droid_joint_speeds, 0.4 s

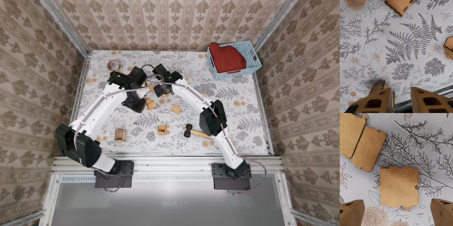R joints 41 145 132 -55 5 11, 448 56 53, 32 17 -93, 47 -88 1, 64. L joints -25 99 87 -78 0 2, 287 182 158, 0 0 -100, -42 -91 0, 19. Camera 23 21 850, 33 0 -94, 2 -100 1

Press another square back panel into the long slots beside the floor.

[0.00, 0.00, -0.04, 0.03, -0.01, 0.00, 0.31, 0.00, 0.00, 0.00, 0.00, 0.00, 0.00, 0.79]
